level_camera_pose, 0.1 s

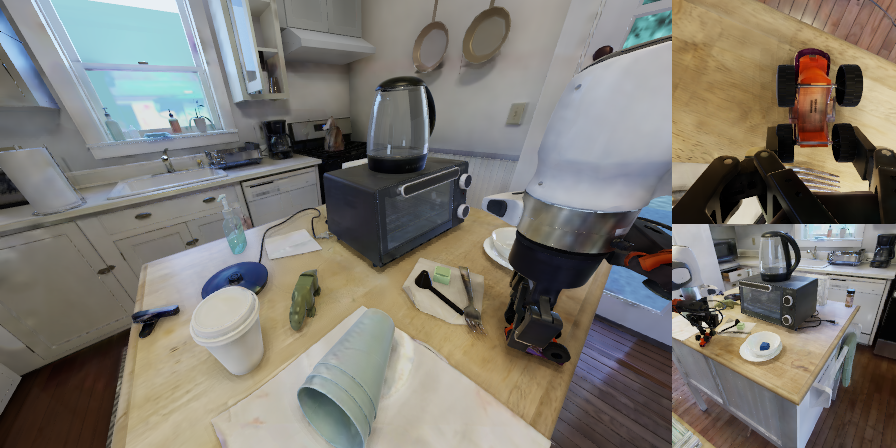R 259 314 215, 1 100 -1, -53 0 -85, 54. Camera 351, -3 47 88, 100 7 0
R565579304501600499447500415054

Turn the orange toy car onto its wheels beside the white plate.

R568568303500600500448500415014
